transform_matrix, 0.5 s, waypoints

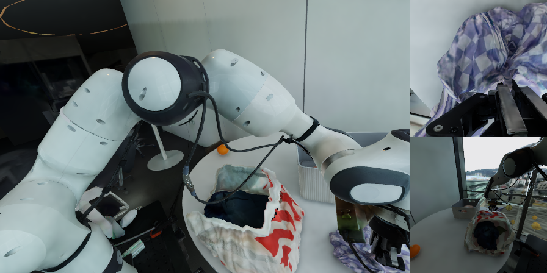R 624 -318 30, 1 0 -100, 86 51 1, 10. Camera 205 -387 557, 36 84 -40, 86 -46 -20
matrix: -0.515 0.857 0.007 0.624 0.857 0.515 -0.003 -0.318 -0.006 0.005 -1.000 0.030; gripper: 0.010

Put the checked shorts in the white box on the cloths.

matrix: -0.530 0.846 0.058 0.633 0.846 0.532 -0.024 -0.306 -0.051 0.036 -0.998 0.258; gripper: 0.000
